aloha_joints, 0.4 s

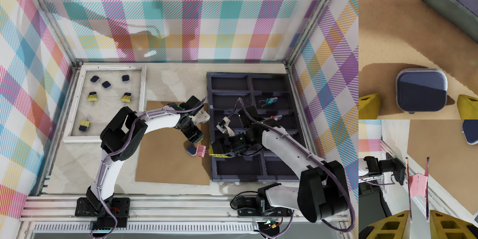R joints 18 72 43 -49 -56 11, 167 -108 149, -13 83 -55, 15 -53 -83, 16. L joints -45 123 85 -31 4 9, 327 -44 16, 20 -29 -94, -82 -57 1, 73. Camera -167 10 960, 51 0 -86, 0 -100 -1
[-0.794, 2.146, 1.475, -0.535, 0.062, 0.156, 0.78, 0.311, 1.259, 0.749, -0.848, -0.975, 0.199, 0.17]

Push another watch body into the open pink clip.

[-0.796, 2.149, 1.478, -0.537, 0.054, 0.154, 0.49, 0.311, 1.259, 0.749, -0.848, -0.975, 0.199, 0.00]
